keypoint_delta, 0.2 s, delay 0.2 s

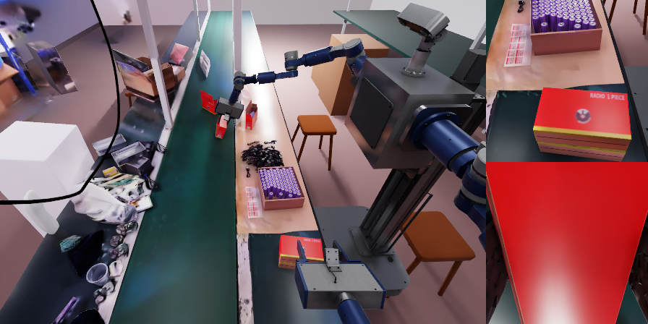R -124 818 1298, -35 91 24, -94 -35 -3, 44. L 194 580 323, 0 45 89, 100 1 0, 86. Camera 887, 0 66 75, 100 0 0

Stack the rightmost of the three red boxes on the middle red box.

R503475499496498499505502500
